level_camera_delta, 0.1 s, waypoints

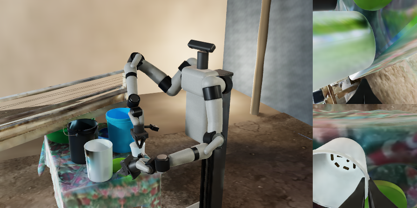R -88 834 1616, 4 100 1, 43 0 -90, 3. L -178 849 1384, -77 53 37, 48 85 -23, 0. Base. Camera 912, 0 34 94, 100 0 0

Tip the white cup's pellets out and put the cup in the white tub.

R497482498494505495497 L500500500500500500500
